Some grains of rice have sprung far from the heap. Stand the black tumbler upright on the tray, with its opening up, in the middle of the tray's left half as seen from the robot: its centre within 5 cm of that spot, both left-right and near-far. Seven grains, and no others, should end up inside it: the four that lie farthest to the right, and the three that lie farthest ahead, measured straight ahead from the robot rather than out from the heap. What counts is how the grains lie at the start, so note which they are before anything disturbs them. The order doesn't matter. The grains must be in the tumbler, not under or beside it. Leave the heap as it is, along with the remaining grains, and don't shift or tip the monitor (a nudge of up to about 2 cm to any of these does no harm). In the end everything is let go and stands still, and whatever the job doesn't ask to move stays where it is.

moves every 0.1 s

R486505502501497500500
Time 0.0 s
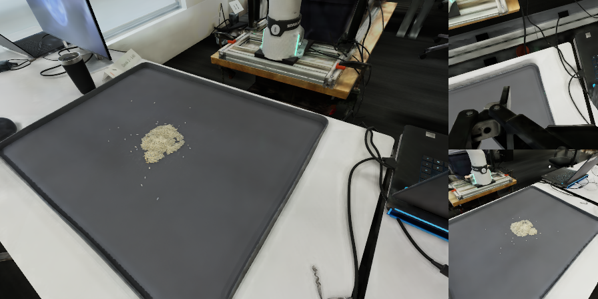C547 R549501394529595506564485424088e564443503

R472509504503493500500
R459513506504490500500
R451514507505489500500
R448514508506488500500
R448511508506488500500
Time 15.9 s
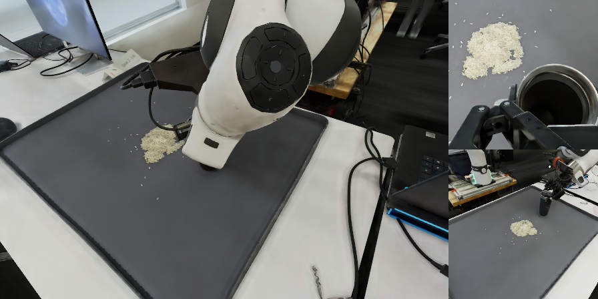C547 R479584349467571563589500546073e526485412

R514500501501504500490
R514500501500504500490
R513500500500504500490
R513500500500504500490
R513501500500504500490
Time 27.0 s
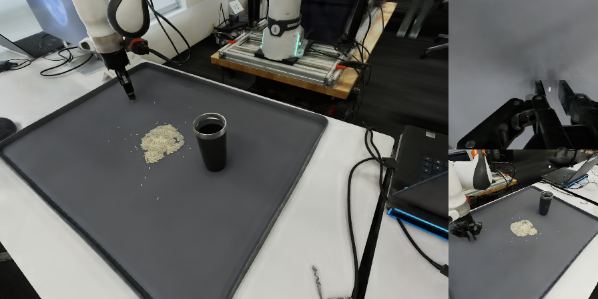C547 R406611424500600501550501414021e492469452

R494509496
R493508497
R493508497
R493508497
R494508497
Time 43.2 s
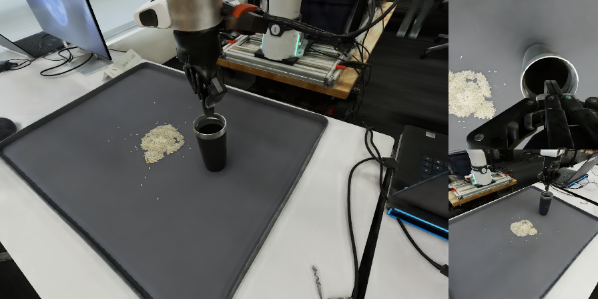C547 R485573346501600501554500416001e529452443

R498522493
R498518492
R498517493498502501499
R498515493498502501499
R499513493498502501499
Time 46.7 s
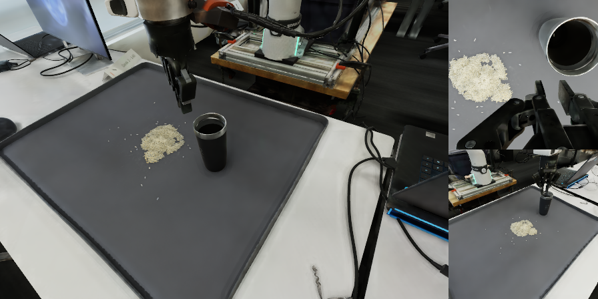C547 R471570349498600498546499411022e525452445

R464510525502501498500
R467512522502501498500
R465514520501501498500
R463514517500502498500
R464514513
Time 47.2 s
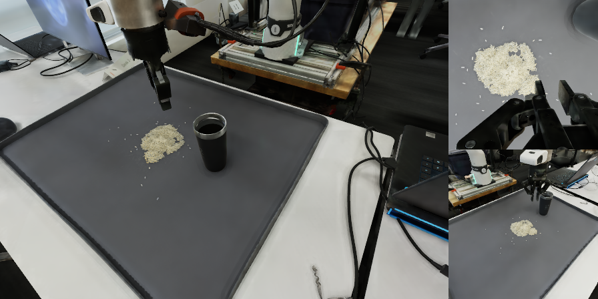C547 R459574358498600501543501410022e521453445

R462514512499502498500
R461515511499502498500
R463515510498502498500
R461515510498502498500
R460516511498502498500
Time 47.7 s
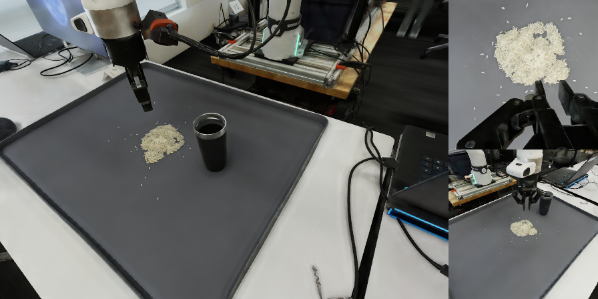C547 R443580366499600501538502408022e515457443

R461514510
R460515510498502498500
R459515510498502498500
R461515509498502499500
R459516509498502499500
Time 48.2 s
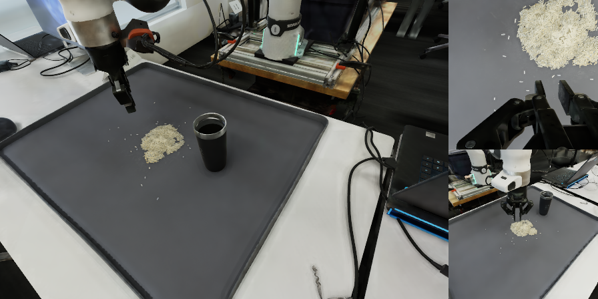C547 R429586373499600501534502406022e507462442

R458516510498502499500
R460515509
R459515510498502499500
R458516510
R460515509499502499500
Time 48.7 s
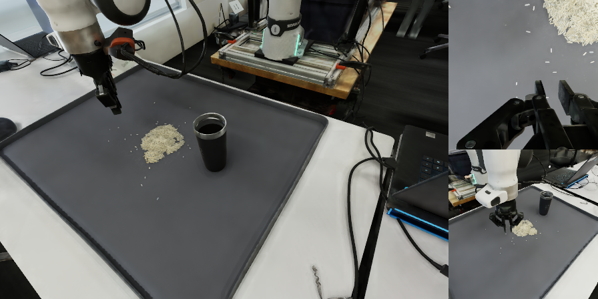C547 R416591379499600501530501405022e501467442

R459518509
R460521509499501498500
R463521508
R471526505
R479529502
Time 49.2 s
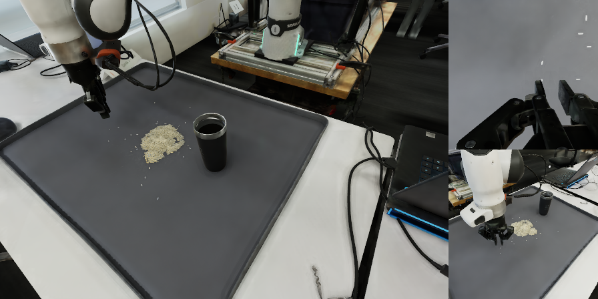C547 R402599385498600501527501404022e493476441

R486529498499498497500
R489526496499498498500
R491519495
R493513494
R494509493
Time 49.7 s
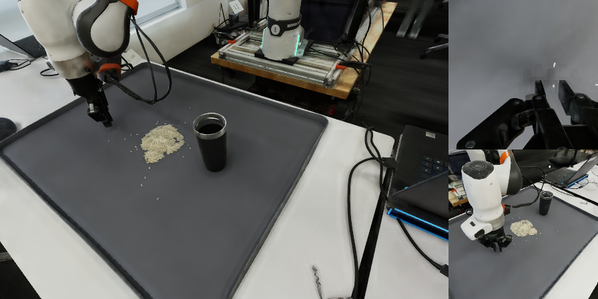C547 R399609387500600502527502404022e489483439

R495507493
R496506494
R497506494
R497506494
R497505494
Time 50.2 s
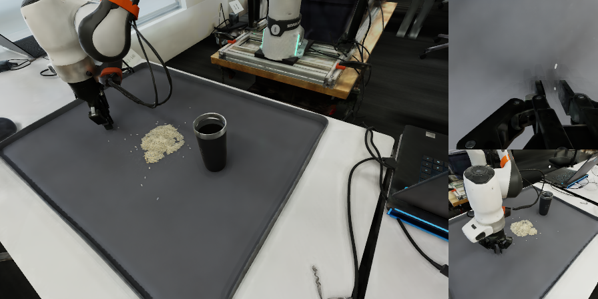C547 R399611386500600502527502404022e488485439

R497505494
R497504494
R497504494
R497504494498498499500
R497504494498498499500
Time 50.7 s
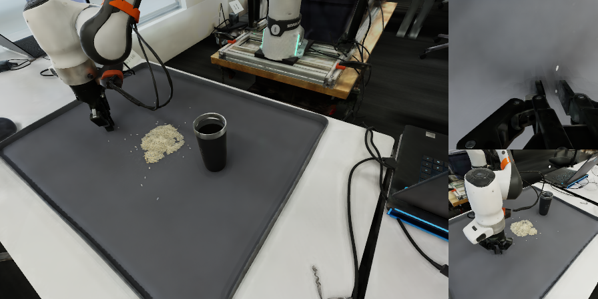C547 R399613386500600502527502404022e488486439

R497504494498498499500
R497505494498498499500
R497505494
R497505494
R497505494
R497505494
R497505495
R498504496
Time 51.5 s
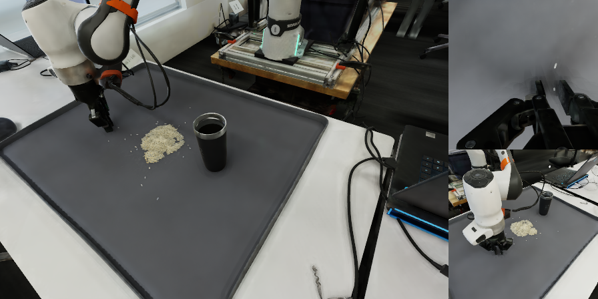C547 R398613386500600500528500404022e487487439

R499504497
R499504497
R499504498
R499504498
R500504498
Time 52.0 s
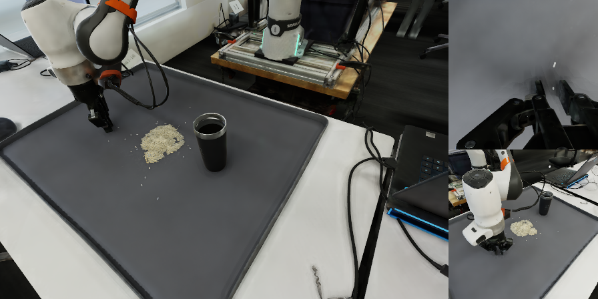C547 R398613385501600500528500404022e487487439

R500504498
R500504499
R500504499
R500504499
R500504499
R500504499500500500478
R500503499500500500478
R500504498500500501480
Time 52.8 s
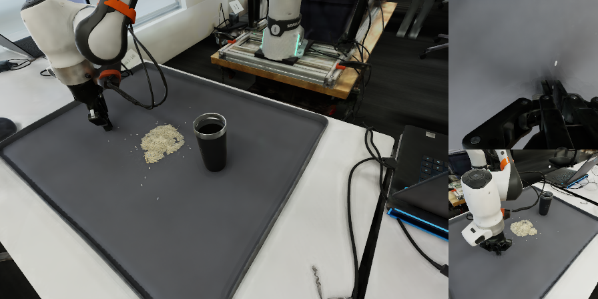C547 R398613386501600500528500404005e487487438

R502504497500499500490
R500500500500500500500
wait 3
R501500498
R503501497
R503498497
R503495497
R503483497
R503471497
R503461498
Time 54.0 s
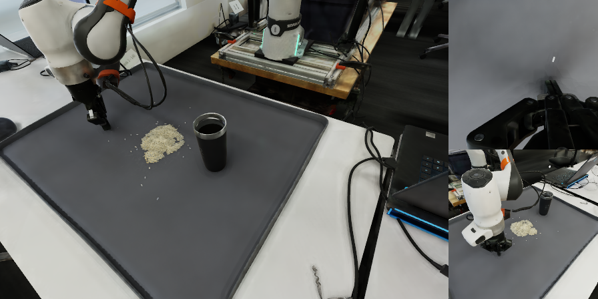C547 R397612384500600499528499404001e487487438

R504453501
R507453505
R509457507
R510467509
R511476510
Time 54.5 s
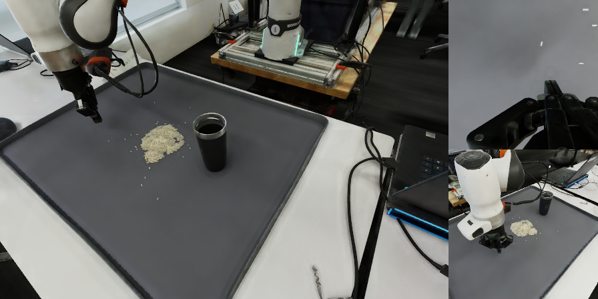C547 R395602382499600498528498404001e489484439

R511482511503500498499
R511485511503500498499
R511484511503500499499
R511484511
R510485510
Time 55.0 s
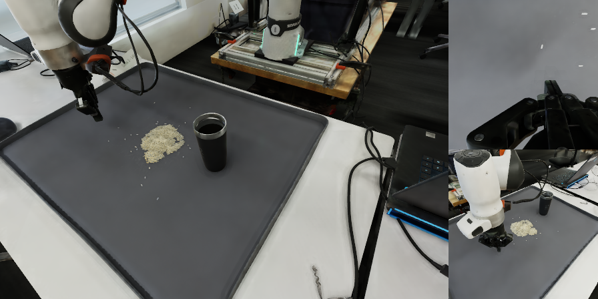C547 R396602383500600498528499404001e489483439

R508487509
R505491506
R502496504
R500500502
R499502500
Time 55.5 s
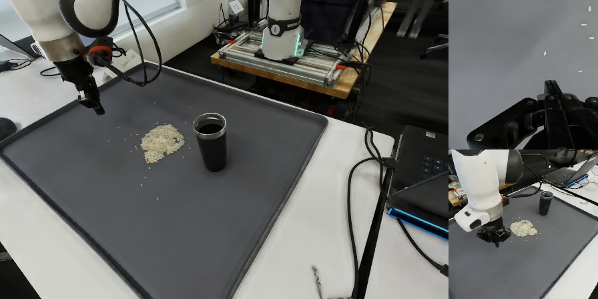C547 R399598385500600500529500404001e491478441

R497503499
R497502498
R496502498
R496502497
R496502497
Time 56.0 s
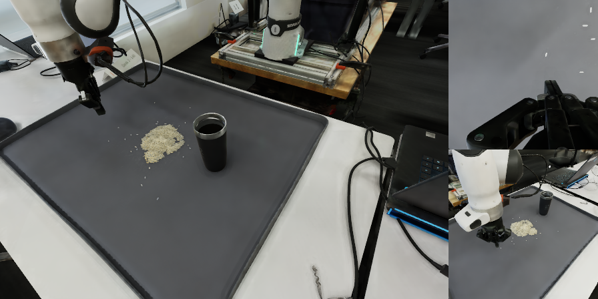C547 R399598385500600501528501404001e491478440

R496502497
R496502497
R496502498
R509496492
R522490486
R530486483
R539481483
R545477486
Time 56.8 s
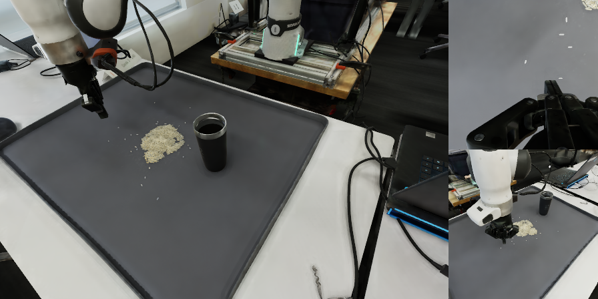C547 R405596378500600501529501404001e495476439

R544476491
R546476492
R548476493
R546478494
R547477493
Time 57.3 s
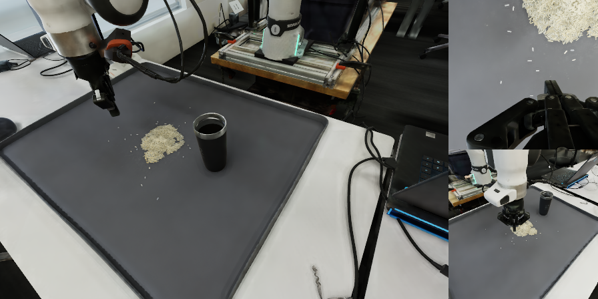C547 R419589371500600501528501404001e503468438

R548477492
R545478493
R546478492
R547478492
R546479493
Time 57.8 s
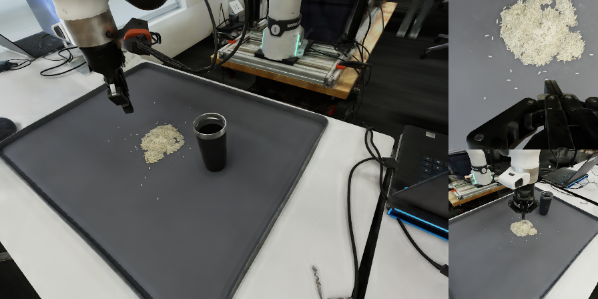C547 R433582365499600501528501404001e510462439

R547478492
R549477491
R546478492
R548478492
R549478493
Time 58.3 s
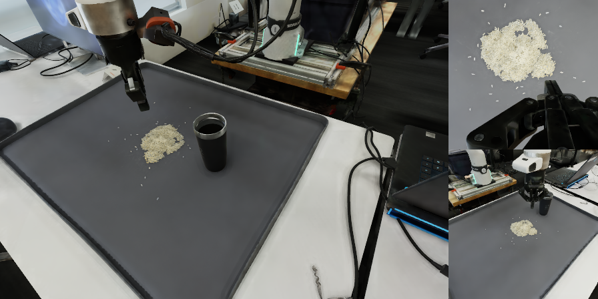C547 R447576358498600500528500404001e517457441

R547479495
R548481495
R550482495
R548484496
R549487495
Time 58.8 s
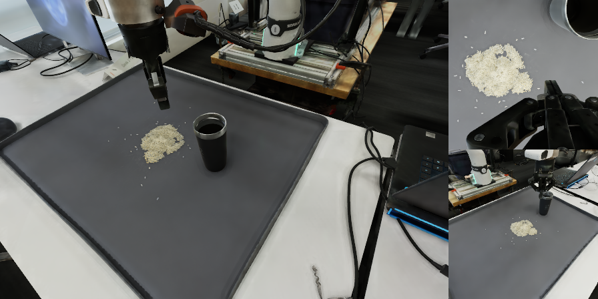C547 R462571351498600499528500404001e523454442

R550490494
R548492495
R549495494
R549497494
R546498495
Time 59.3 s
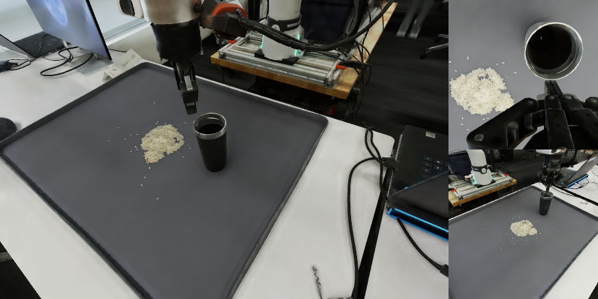C547 R478570344499600499528500404001e527452442

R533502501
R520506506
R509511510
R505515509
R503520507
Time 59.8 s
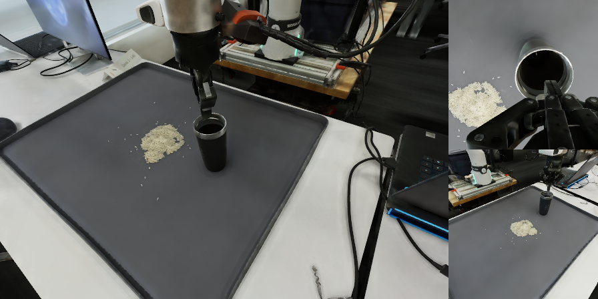C547 R484573344499600501528501404001e529453441

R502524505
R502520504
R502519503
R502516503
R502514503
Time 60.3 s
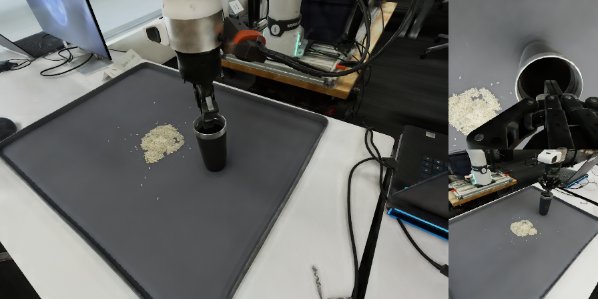C547 R484579344500600501528501404001e528455439

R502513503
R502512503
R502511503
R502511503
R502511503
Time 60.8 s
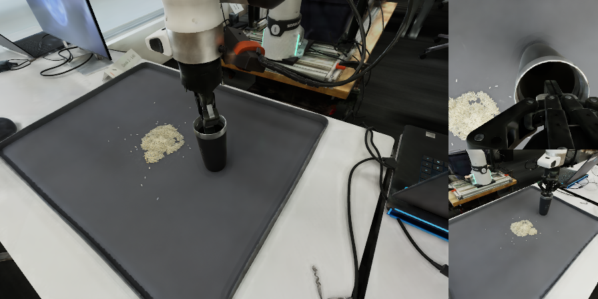C547 R484584344499600501528501404001e527456437

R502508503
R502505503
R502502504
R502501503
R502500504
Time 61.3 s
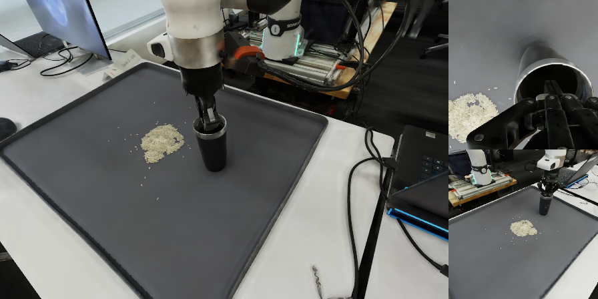C547 R484586344499600501528501404001e527457436

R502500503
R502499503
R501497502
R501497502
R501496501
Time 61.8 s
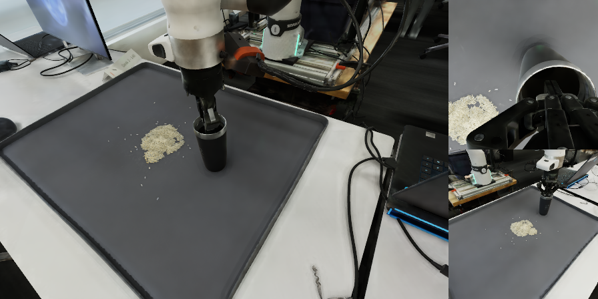C547 R485586345500600500528501404001e526456436

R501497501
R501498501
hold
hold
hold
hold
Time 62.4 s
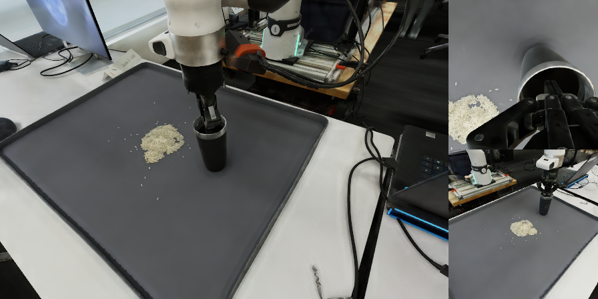C547 R485585345500600500528500404001e527456437

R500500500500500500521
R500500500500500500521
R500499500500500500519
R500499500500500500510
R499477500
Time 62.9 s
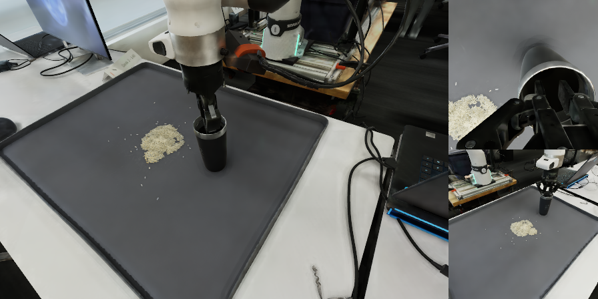C547 R485585345500600500528500404022e527456437

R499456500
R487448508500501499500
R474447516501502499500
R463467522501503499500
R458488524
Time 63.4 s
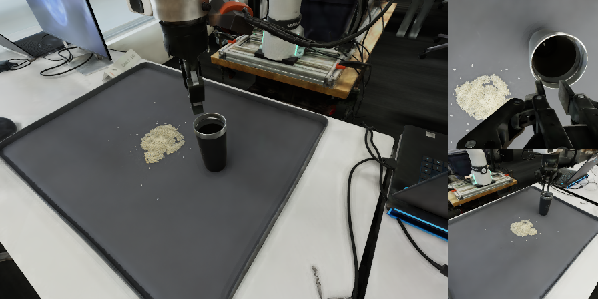C547 R477569348499600498525499403022e528451445

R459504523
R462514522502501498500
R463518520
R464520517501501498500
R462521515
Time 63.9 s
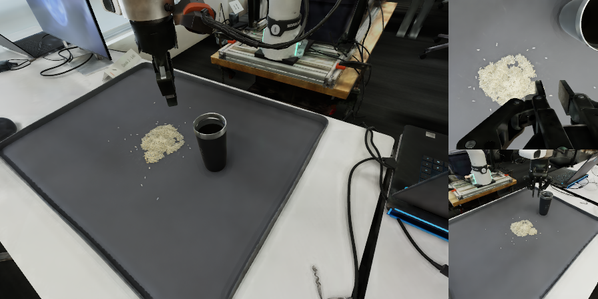C547 R462572359499600501522501403022e524451446

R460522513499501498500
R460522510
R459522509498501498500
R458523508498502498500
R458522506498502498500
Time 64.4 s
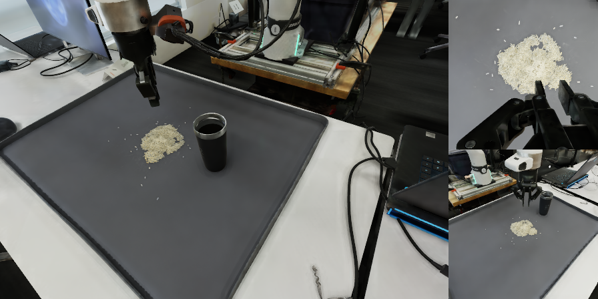C547 R449578368499600502520502402022e518454445

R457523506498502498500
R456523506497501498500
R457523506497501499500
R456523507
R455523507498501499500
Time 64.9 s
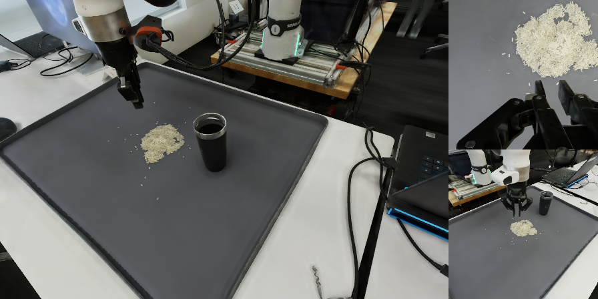C547 R436584375499600502517502401022e512458444

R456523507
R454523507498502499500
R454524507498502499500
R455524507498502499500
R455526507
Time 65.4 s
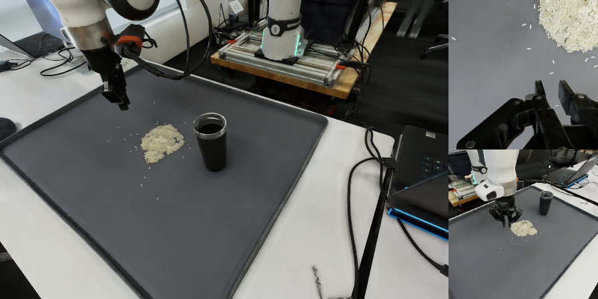C547 R421590382499600502514502401022e504463443

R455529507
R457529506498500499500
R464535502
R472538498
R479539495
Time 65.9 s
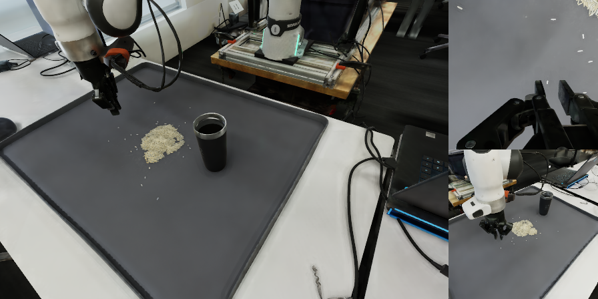C547 R409600389500600502512502401022e496472442

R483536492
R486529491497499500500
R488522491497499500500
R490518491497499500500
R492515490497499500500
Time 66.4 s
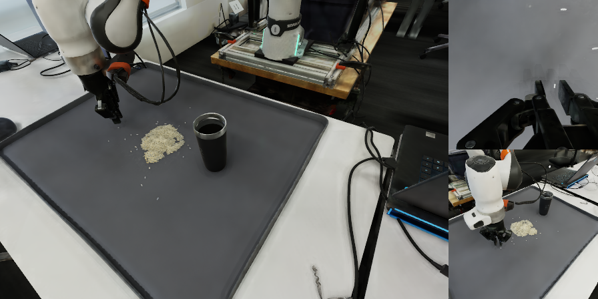C547 R406608389500600502512502401022e492477440

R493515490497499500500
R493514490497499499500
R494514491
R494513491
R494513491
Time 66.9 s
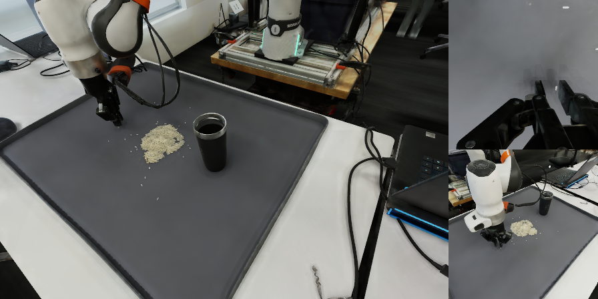C547 R406610389500600502512502401022e492479439

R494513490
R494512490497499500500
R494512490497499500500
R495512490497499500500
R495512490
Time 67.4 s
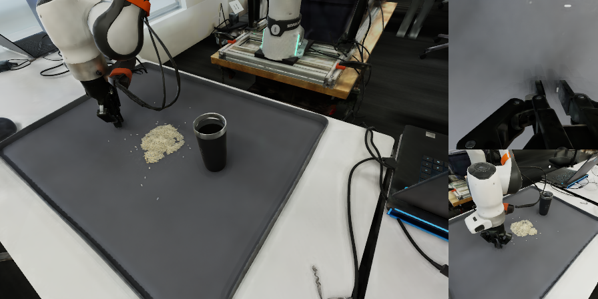C547 R406612389500600502512502401022e491480439

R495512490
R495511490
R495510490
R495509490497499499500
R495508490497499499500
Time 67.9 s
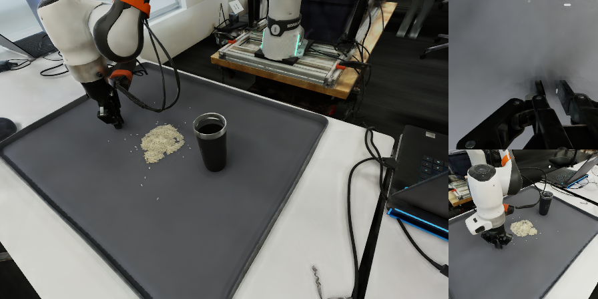C547 R406613388500600501512501401022e491481439

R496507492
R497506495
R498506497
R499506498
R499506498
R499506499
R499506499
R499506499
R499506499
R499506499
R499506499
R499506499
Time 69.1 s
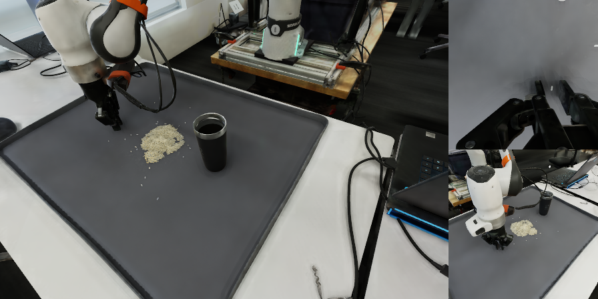C547 R405613387501600500512500401022e490482438

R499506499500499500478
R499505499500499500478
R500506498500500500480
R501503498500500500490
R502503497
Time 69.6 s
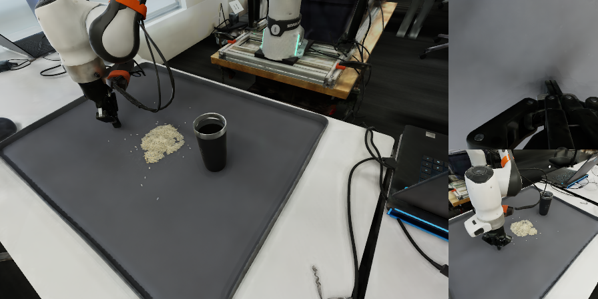C547 R404613388501600500512500401001e490482439

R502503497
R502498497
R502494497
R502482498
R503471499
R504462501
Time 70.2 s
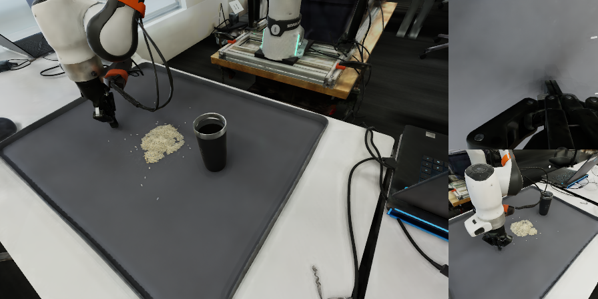C547 R403611386499600498513499401001e490481439

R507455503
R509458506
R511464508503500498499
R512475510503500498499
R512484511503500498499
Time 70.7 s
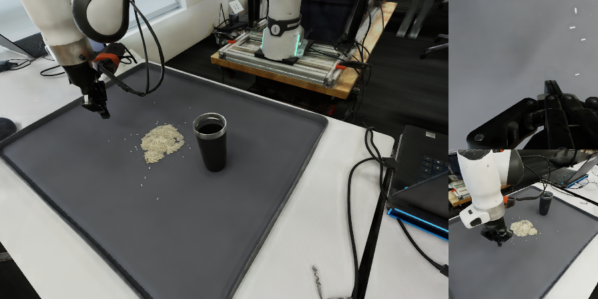C547 R402600384499600497513497401001e492477440

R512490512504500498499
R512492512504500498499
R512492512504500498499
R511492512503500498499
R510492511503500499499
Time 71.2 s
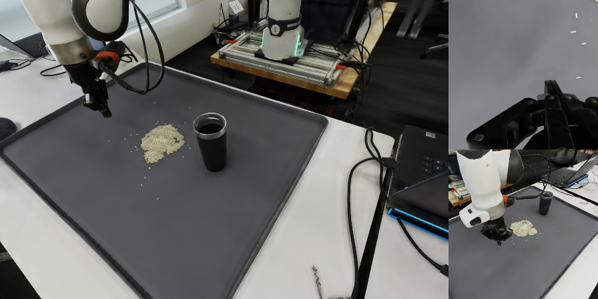C547 R403600385501600498513498401001e493476441

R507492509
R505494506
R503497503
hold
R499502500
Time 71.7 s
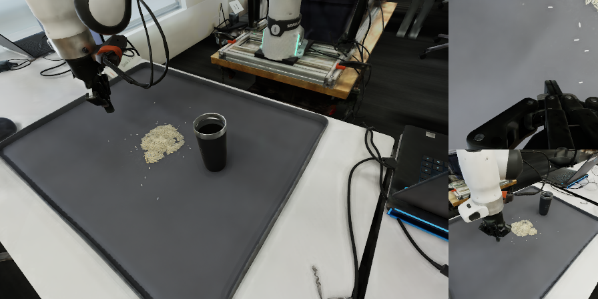C547 R406598387501600500514500401001e495473441

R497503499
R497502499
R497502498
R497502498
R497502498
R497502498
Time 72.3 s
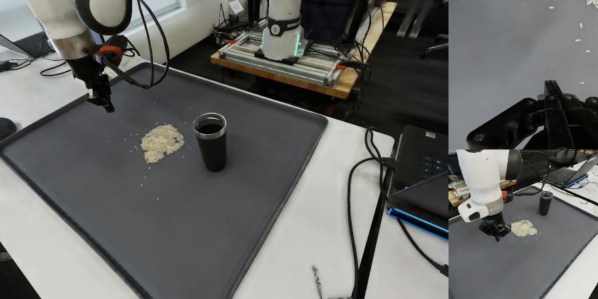C547 R406598387501600500513500401001e495473441

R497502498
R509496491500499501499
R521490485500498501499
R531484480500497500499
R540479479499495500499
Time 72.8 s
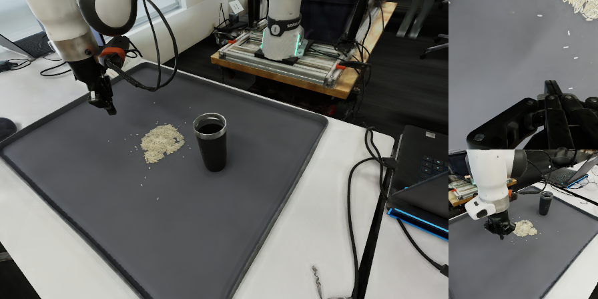C547 R410596383500600501515501401001e497472440

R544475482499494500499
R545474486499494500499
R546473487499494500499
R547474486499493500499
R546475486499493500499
